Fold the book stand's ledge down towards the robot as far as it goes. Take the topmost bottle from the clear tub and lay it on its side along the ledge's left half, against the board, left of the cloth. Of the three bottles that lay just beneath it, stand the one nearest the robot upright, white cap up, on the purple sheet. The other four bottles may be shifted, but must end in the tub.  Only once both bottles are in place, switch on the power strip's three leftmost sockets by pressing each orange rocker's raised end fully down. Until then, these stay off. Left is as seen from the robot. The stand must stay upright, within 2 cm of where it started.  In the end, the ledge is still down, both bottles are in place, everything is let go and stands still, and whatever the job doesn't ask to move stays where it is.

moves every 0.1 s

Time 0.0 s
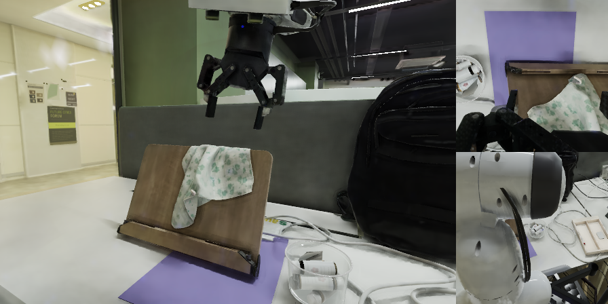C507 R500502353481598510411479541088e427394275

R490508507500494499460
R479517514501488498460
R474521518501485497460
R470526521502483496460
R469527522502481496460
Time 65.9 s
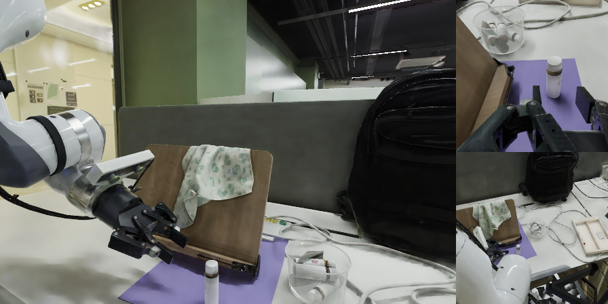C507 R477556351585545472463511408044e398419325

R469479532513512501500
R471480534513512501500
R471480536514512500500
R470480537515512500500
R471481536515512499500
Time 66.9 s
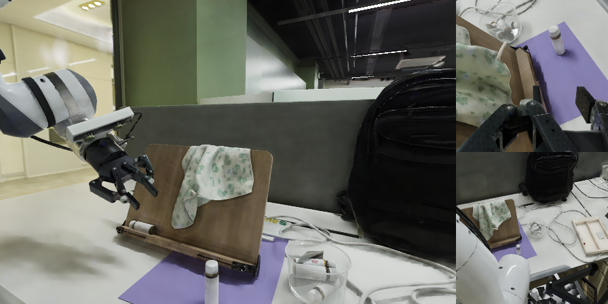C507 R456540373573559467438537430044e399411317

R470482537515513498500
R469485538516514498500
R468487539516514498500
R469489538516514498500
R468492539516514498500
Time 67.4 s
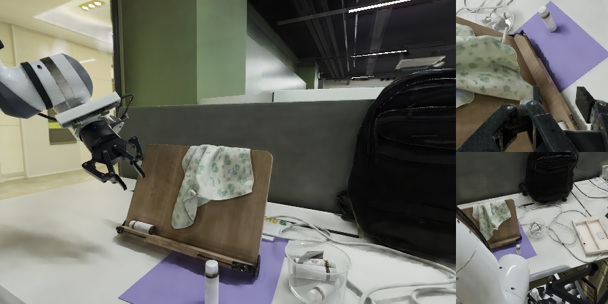C507 R445533385567566467429547448044e398411316

R467496541516514497500
R468499541515513497500
R468504543515513497500
R467508544515513497500
R468510544514514497500
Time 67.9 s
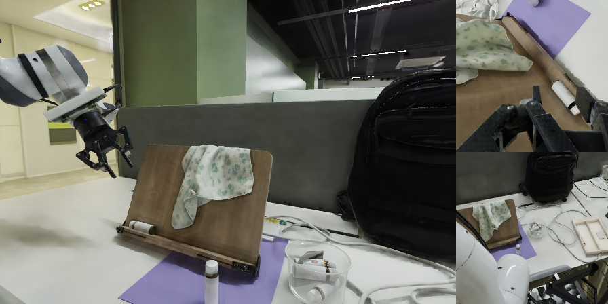C507 R433531397562573471422554469044e395413318

R467513545514514497500
R466516546514514497500
R466518546515513497500
R475517536511510497500
R475518536511510497500
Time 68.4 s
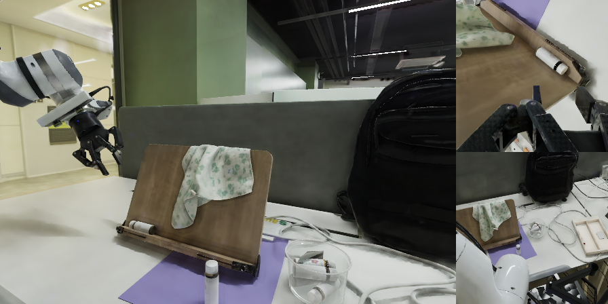C507 R421532409558578476419557489044e391418323

R473519538512511497500
R469520543513512498500
R475518536511510498500
R473520537511510498500
R472521539512511498500
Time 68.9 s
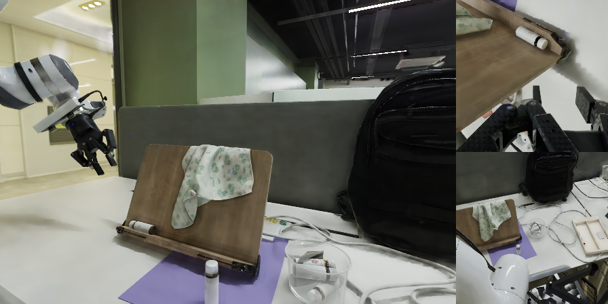C507 R412535419555581481418557505044e388424327

R468522543514512498500
R474520536511510498500
R474521537511510498500
R473522539512511498500
R469523543514512499500
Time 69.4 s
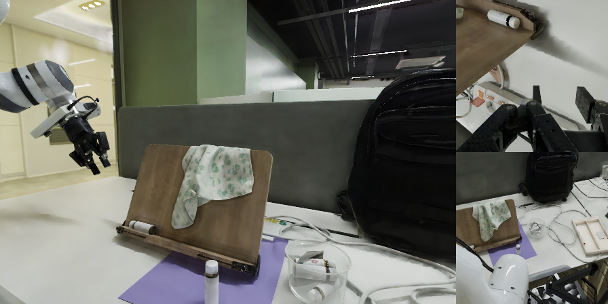C507 R402538431553584487419554523044e385432331

R471526548516514499500
R475528551518515499500
R482527544515513498500
R496529547517513498500
R508531550519514498500
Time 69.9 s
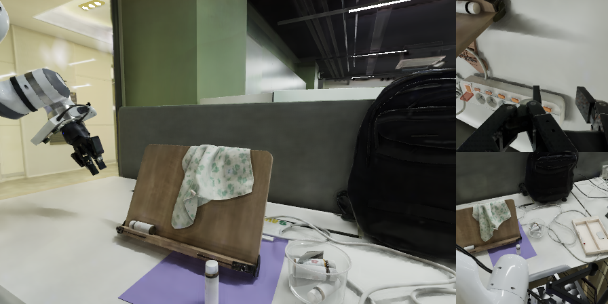C507 R394541444552585496424548544044e382443336

R512528544516511499500
R521529542516510499500
R528529540516510499500
R530528537515510499500
R534528535515510499500
